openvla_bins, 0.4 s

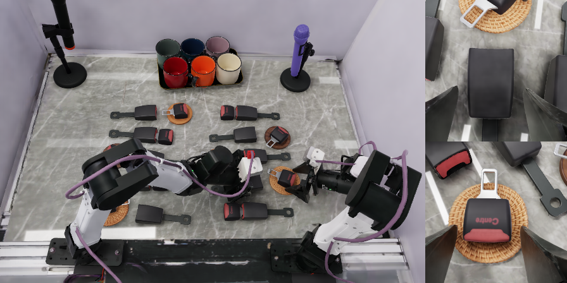R 253 118 1019, -84 -14 52, 42 -78 47, 74. L 104 124 1005, 83 11 55, 19 86 -47, 73. Camera 963, 6 -49 -87

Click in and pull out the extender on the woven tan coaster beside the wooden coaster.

128 128 128 130 128 126 93 127 127 128 128 129 128 93
